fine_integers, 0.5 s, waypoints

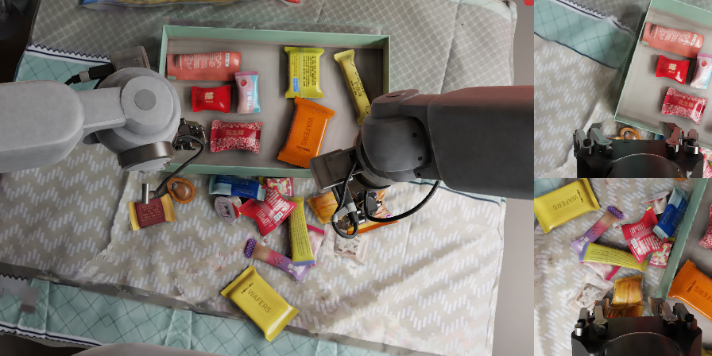R 359 -102 45, -8 15 -98, 88 48 0, 55. L 385 153 92, 12 3 -99, 39 -92 2, 77. Camera 120 -30 1170, 22 3 -97, 14 -99 0
35883,-10207,4488,-15196,-25747,-1371,5531,38507,15332,9245,-30681,-6331,-1925,7702

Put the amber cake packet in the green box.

35553,-9699,1523,-15184,-25725,-1375,5616,38503,15342,9241,-30680,-6313,-1916,7796
